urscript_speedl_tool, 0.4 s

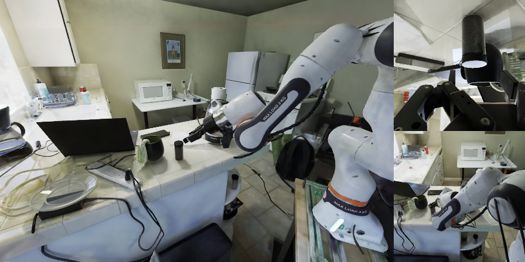R -35 327 639, -75 60 27, -34 0 -94, 64. Camera 771, 1 42 91, 100 -1 0

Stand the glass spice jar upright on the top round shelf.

speedl(in_tool([0.000, 0.000, 0.000, 0.00, 0.00, 0.00]), a=5)
rq_move(70)
